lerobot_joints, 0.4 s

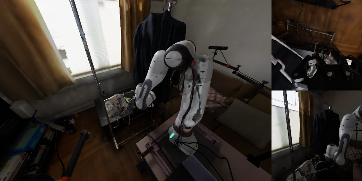R joints 16 14 3 -157 6 178 3, 393 126 306, 10 4 -99, -17 99 2, 49. Camera -107 489 1069, 65 -44 -62, -56 -83 0
{"j1.pos": 15.9, "j2.pos": 14.2, "j3.pos": 2.9, "j4.pos": -157.1, "j5.pos": 6.0, "j6.pos": 177.8, "j7.pos": 3.0, "grip.pos": 56}

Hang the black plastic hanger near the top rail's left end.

{"j1.pos": 20.5, "j2.pos": 19.6, "j3.pos": -1.1, "j4.pos": -154.5, "j5.pos": 5.3, "j6.pos": 181.6, "j7.pos": 4.9, "grip.pos": 56}
